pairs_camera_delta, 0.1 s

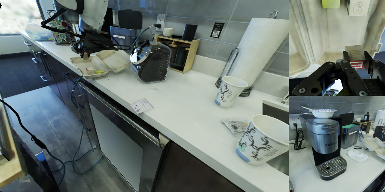R -323 -223 636, -51 41 76, -72 28 -63, 29. Camera 302, 7 -82 -57

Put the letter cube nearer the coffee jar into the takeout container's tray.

position x=-3 y=+19 z=+12 rotation rx=-0.1 ry=+0.3 rz=+0.0 grip=-29
